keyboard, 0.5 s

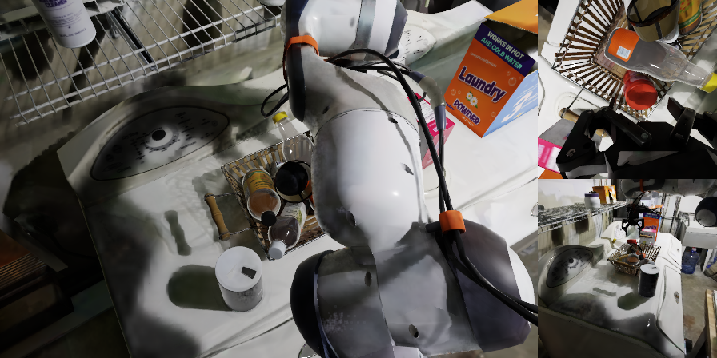R 149 606 565, -3 100 -9, -85 2 53, 83. Camera 773, 0 83 56, 100 0 0

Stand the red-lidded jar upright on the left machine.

> a1 f34 s2
